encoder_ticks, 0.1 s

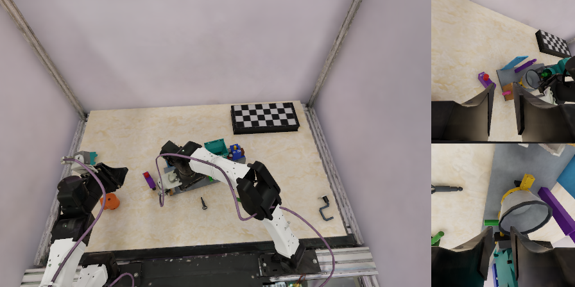R joints 50 124 106 -63 7 -69, 325 5 95, 17 6 -98, 86 47 18, 30. L joints 2 39 32 -7 15 -26, 290 255 235, 93 -24 -26, -9 -87 49, 32. Camera -131 -43 983, 56 -3 -83, -6 -100 0
2621,3458,3257,1333,2126,1265,30,2066,2496,2409,1968,2224,1753,32

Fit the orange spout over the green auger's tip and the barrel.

2627,3430,3253,1324,2127,1270,30,2066,2496,2409,1968,2224,1753,31
